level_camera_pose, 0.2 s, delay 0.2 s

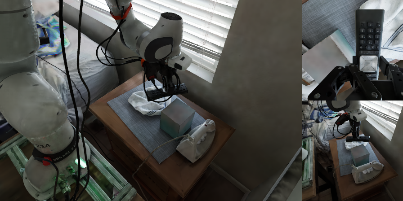R 66 619 597, 1 100 1, -20 0 98, 46. Camera 792, 0 76 66, 100 0 0
R517655399501600501480500598046

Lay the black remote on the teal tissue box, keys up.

R528652379499600500478500598026
